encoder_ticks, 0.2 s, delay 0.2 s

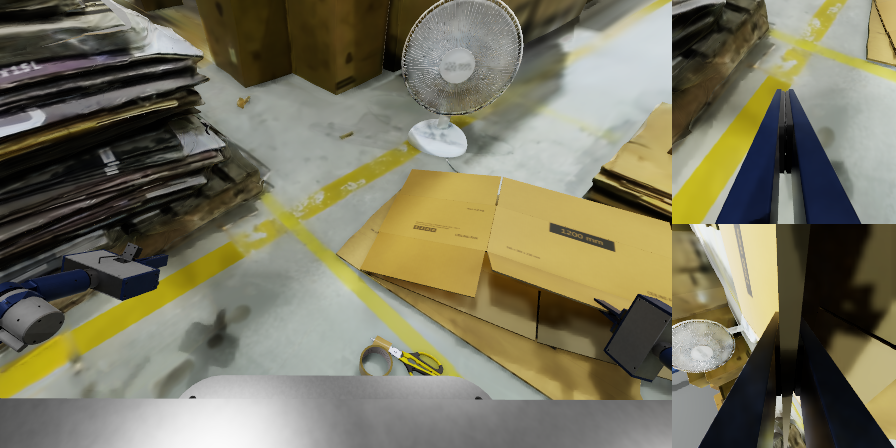R joints -112 71 137 -79 84 45 29, 492 -663 193, 84 -9 -54, -50 25 -83, 4. L joints -76 -52 105 -117 -23 44 -11, 559 422 282, 70 -25 -67, -34 -94 -1, 0. Torso joints 11. Base. Camera 117 1 925, 66 0 -75, 0 -100 0
775,2855,3604,1149,3009,2556,2377,4,1180,1458,3239,711,1787,2544,1925,0,11,0,0,2048

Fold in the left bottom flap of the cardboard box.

757,2851,3647,932,2842,2644,2643,0,1180,1458,3239,711,1787,2544,1925,0,11,0,0,2047
